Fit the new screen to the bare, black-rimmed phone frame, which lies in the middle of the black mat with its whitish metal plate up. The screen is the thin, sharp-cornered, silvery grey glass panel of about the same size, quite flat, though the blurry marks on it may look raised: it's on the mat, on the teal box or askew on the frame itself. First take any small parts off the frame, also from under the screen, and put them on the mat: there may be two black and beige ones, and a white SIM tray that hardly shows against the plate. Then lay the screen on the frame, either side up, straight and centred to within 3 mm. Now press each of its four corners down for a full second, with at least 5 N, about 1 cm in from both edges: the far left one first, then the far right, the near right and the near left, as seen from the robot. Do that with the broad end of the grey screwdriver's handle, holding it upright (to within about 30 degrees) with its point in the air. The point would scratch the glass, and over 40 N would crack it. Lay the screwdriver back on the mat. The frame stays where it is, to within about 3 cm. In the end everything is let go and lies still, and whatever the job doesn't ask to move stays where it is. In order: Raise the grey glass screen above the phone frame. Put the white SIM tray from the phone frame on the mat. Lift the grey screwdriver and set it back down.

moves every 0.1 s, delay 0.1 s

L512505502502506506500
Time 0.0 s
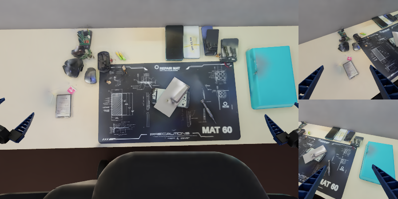C580 R598663271470559575593503535101e581634167 L396663274535558574590501457101e407639172

L523509503504511513500
L540514506506518520500e506495489
L550519507507523525500e505493487
L558523505507527528500
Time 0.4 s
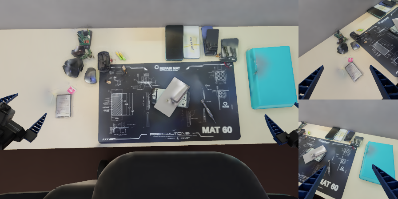C580 R598663271470559575593503535101e581634167 L407667276534561571577525441101e410639170

L560522507508528529500
L562522508509528529500
L563521510509528528500
L564520510509530527500e501511515
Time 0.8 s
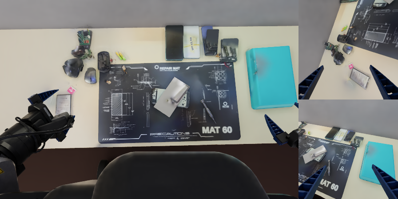C580 R598663271470559575593503535101e581634167 L432679279532570564523560423101e414642172

L565519510509533525500e495513522
L564521508508534525500
L563522508508533525500
L563522508507533525500
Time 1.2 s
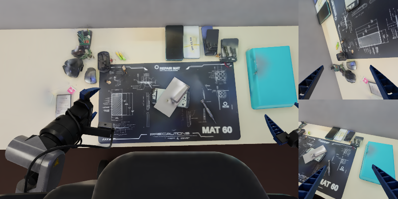C580 R598663271470559575593503535101e581634167 L453687283532574559469567432101e415648180

L563522508507533524500
L564521509508535523500
L563522509508535524500
L562521510507536522500e508508568
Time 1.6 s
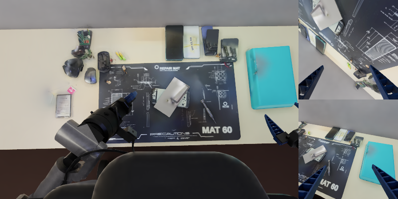C580 R598663271470559575593503535101e581634167 L478697286530580552421552466101e418655199

L562521509507537521500e508501574
L558521511508537522500
L558521510507537521500
L555518509506533518500e530485564
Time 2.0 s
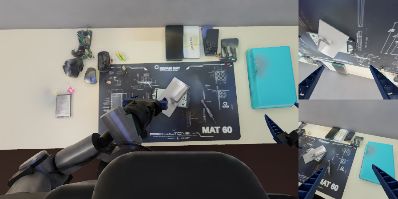C580 R598663271470559575593503535101e581634167 L502706289530585543405524518101e425656226

L548516509506529516500e531479560
L534510508506522512500
L524507506504515508500
L512504502501507504500e511490517
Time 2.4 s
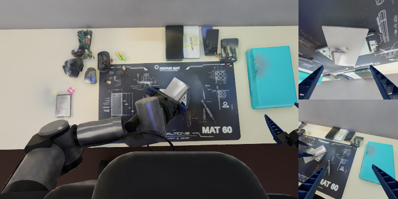C580 R598663271470559575593503535101e581634167 L519712292527588539415503553101e436650245

L504500501e503493511
hold
hold
hold
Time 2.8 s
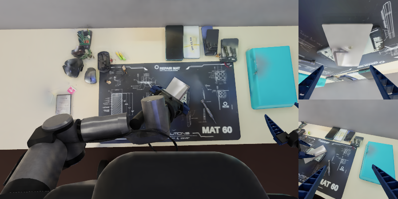C580 R598663271470559575593503535101e581634167 L521713292527588538417501556101e438648249

hold
L500511501501500501494
L500521502501500501494
L500523500499500500493e502495507
L500520499e501492511
L498512502
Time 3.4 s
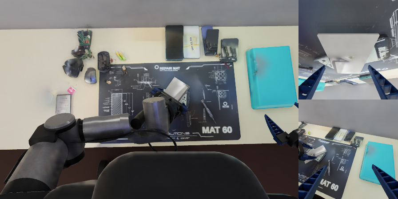C580 R598663271470559575593503535101e581634167 L521720293527588538417501556094e439648249

L499508500
L500504501500500500494
L501501500500500500494e501495506
L501500499500500500487e501495506
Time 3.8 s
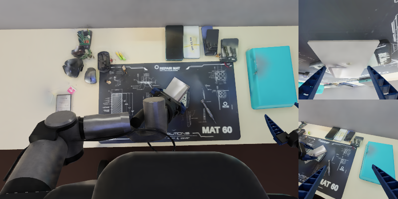C580 R598663271470559575593503535101e581634167 L521723293527588539418500557089e439647251

L499500500500500501487
L500500500500500500487
L500500500500500500489
L500500500500500500494
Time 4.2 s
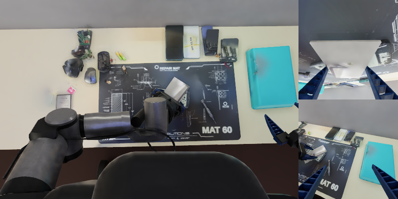C580 R598663271470559575593503535101e581634167 L521723293526588539418500557079e439646252

L500500499500500500494
L500500500500500500494
L500500500500500500504
hold
Le500496506
Le500496506
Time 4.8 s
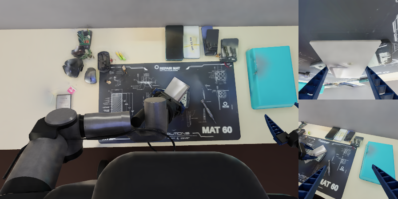C580 R598663271470559575593503535101e581634167 L521723293527588539418500557079e439646252

hold
hold
hold
L499486500
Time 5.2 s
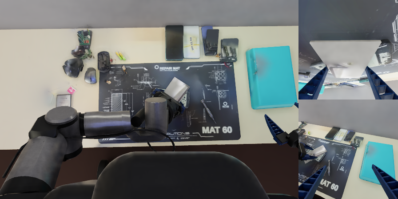C580 R598663271470559575593503535101e581634167 L521723293526588539418500557079e439645254

L497472500
L479468498501506499500
L460472496501511499500e446477513
L445485495500512501500e436473507
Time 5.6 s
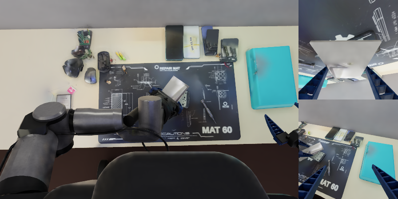C580 R598663271470559575593503535101e581634167 L515713292529588537421500562079e430641256

L445492493500514501500
L442497491500514500500
L441498490500513500500
L441498490499513501500
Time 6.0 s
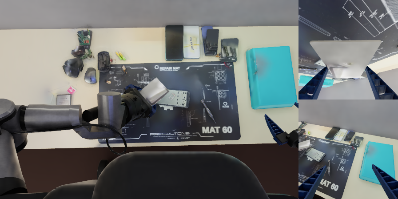C580 R598663271470559575593503535101e581634167 L493709290536588531436500577079e405628255

L441498490499513501500
L441496493500513501500e461457480
L441496492500513501500e468456481
L444497492499511500500
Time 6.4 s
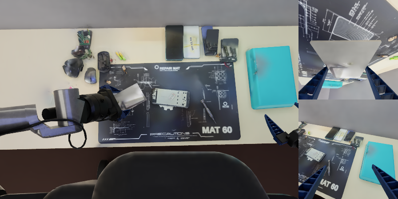C580 R598663271470559575593503535101e581634167 L469708285542588522454499589079e387612249

L444498495500510501500
L457498498500507501500
L469499499500505501500
L486499501
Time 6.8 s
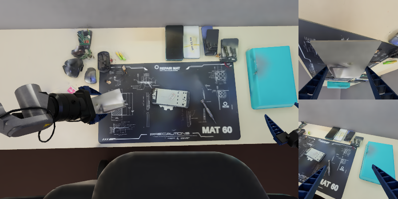C580 R598663271470559575593503535101e581634167 L450707282545588515469500595079e381597245

L493500502e498500496
Le498503496
hold
hold
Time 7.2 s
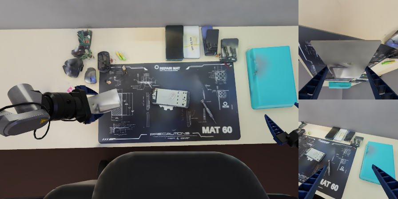C580 R598663271470559575593503535101e581634167 L448707283545588515469499595079e381595245

hold
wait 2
R489507503500492496460
R478514506499484493460
R464522510499475489460e523492512
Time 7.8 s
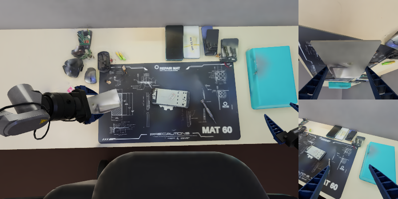C580 R595665271466560572591500542077e583634168 L448707282545588515469500595079e381595245

R456527513499469486460e530489517
R450533511497465485472
R449532514498463484488
R448531515498463484500
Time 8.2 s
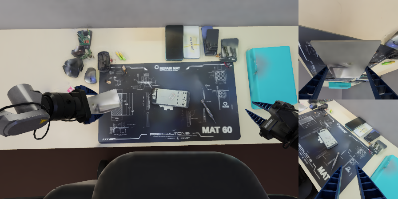C580 R578677276452571552561485578029e594631177 L448707282545588515469500595079e381595245

R448531515499463484500e533492557
R448531515499462484500e529490566
R450532513498462483500
R449530516499462483500
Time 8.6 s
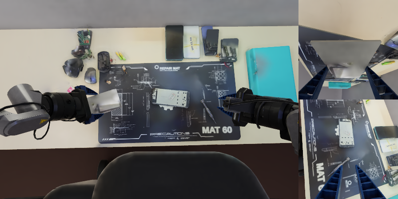C580 R557691281450584523509479597028e603631201 L448707282545588515469500595079e381595245

R447529518500463483500
R446529518500463484500e473504586
R446528518499462484500e461500584
R455527518499465484500
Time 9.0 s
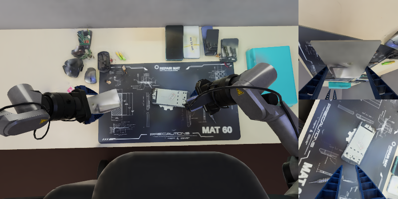C580 R537705286467594498454486587028e596634232 L448707282545588515469500595079e381595245

R455523516499469486500
R467517511500477490500
R476511508500484493500e470488532
R491505504500493496500e488488519
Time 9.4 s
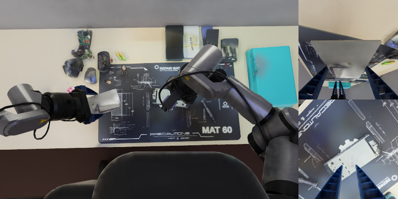C580 R522714291487598487422498563028e577635253 L448707282545588515469500595079e381595245

R499500505501498498500
hold
hold
hold
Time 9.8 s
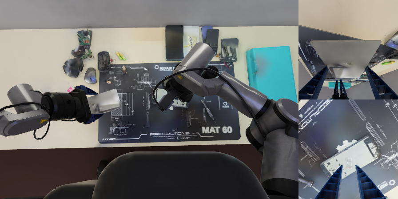C580 R521715292490599487420499559028e575633257 L448707282545588515468500595079e381595245

hold
R501507501506500495500
R503514502513500490500
R499519496510498493500
R498522494504498497500e497498504
R500516497e498492508
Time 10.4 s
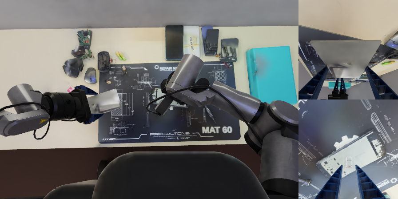C580 R521720293499600500420499559028e574634256 L448707282545588515468500595079e381595245

R504508501
R502503501500500499494
R501503499500501500494
R501503498500501500488
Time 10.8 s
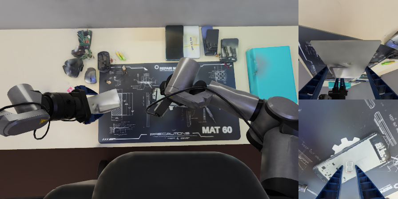C580 R521723293500600501419499559025e573633258 L448707282545588515468500595079e381595245

R502503498499500500488
R501503497499500500489
R501503498500500500492
R501503497500500499493
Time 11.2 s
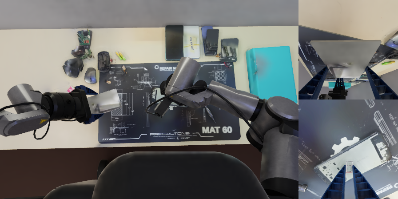C580 R521723293500600502419499559014e573633258 L448707282545588515468500595079e381595245

R501503497499500499495
R501503497499500500495
R500502497499500500504
R499501498
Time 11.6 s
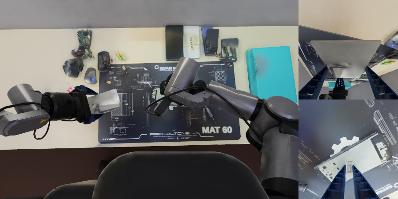C580 R521723294500600502420499559013e573633258 L448707282545588515468500595079e381595245

R500501498e502493505
R500501498e502493505
R502501499
R501501498
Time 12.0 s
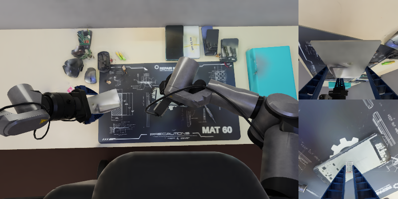C580 R521723293500600501419499559013e573631259 L448707282545588515468500595079e381595245

R501501498
R501501498
R501501498
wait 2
R503490491
R505479484
R506482475
R507491467e523489495
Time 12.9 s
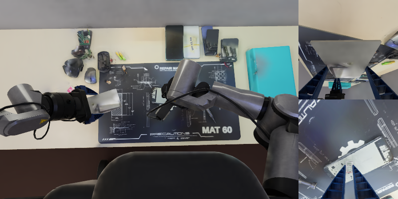C580 R523719288501600501420500560014e577630258 L448707282545588515468500595079e381595245

R509499460e522490493
R510501462
R507511471
R505521478
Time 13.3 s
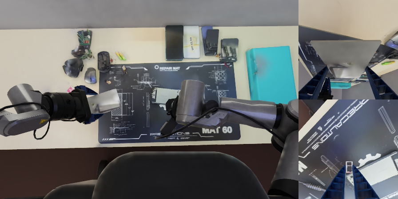C580 R527719273501600501420500560014e585628255 L448707282545588515468500595079e381595245

R502517489e500501499
R499511496e498497504
R498503505500499501514
R497500505500499501514
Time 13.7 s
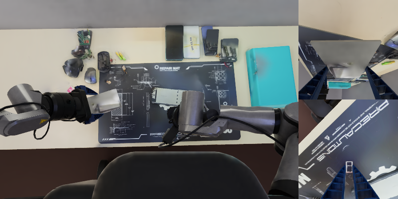C580 R528725268501600500420501559015e586629253 L448707282545588515468500595079e381595245

R498500504501500501510
R500500500500500500500
R500500500
hold
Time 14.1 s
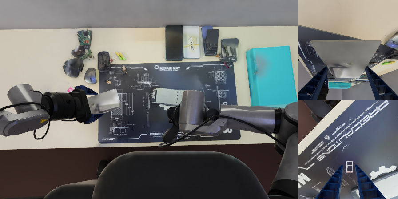C580 R529725268501600499420501560027e586628253 L448707282545588515468500595079e381595245

R498500501
R498500501
R501488502501498501500 L514502503500502500500
R503476503502496501500 L529504505500505500500
R514474510507483500509 L548506507500510500500
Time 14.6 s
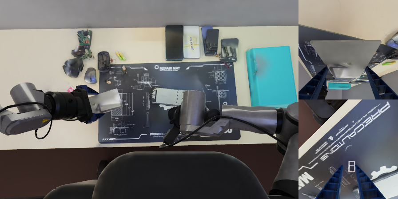C580 R530723267501600499419501558027e588627253 L451708283544589514470500595079e383597247

R523480513510472500509 L555508508500512500500
R535489513512465500506 L561507509500513499500e532528529
R539494515514461500500 L560508509500513500500e536528527
R542496512514461499500 L561510508500512499500
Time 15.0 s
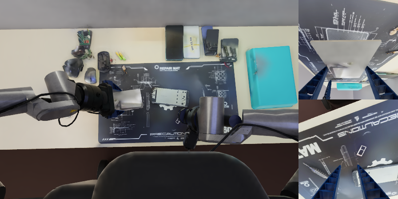C580 R540716272497599514402495518036e598616250 L473711287545589506486500599079e394606258

R541497510513462499500 L560511508500512499500
R535498508511469499500 L556512509500511500500
R530499507509476499500 L554512508500511500500
R520499506506482500500 L541509506500508500500
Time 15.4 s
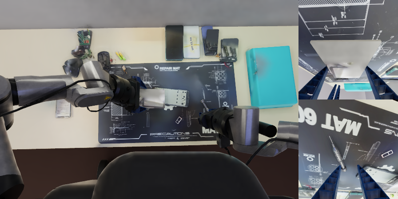C580 R554715276487595528406497466036e609604240 L496716290546589499503500600079e412615268

R516499505504488500500 L529506504500505500500e527517502
R507498506503494500500 L514504502e513512499
R502498505 L506502498
R498498504 L500502498
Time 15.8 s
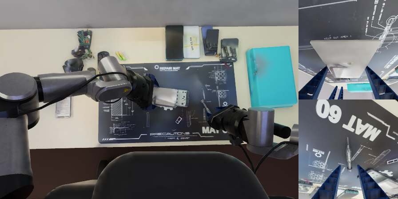C580 R560716277483594530412499453036e612599237 L505718292546589496510500600079e422620270

R498498503 L501501498
R498498503 L501501498
R498498503 L501501498
R498498503 L501501498
R498498502
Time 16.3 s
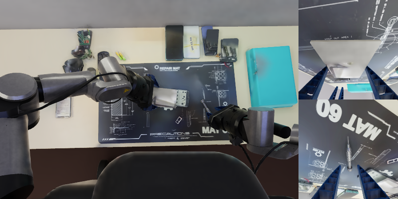C580 R560715277483594530412499452036e612599237 L505718292546589496510500600079e422621270

R499499501
hold
hold
L511502502
L523504503
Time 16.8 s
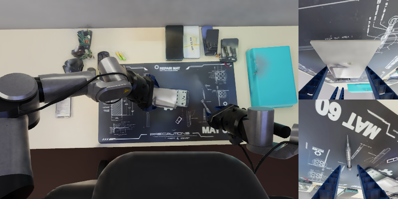C580 R559715278483594530412499452036e612599237 L506719291546589496510500600079e423621270

L531503504
L531504506
L522506505
L514507503
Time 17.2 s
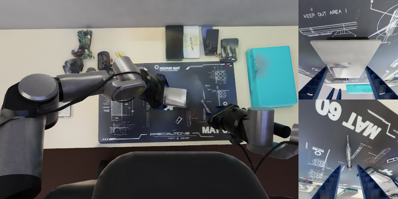C580 R559715278483594531412499452036e612599237 L517721293546589495510500600079e433624270

L505507502
L502505499
L500503500
hold
